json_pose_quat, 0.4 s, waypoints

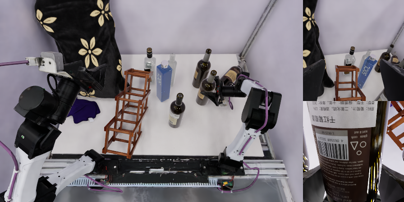R 384 -240 152, 29 86 -41, -95 30 -5, 74. L 213 214 538, 94 -30 16, -33 -93 19, 84. Camera -160 12 968, 49 3 -87, 1 -100 -3
{"right": {"position": [0.384, -0.240, 0.152], "rotation": [0.449, -0.507, 0.671, 0.303], "gripper": 0.074}, "left": {"position": [0.213, 0.214, 0.538], "rotation": [0.187, 0.648, -0.038, 0.737], "gripper": 0.084}}

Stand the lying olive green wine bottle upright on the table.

{"right": {"position": [0.382, -0.237, 0.145], "rotation": [0.432, -0.493, 0.684, 0.319], "gripper": 0.033}}
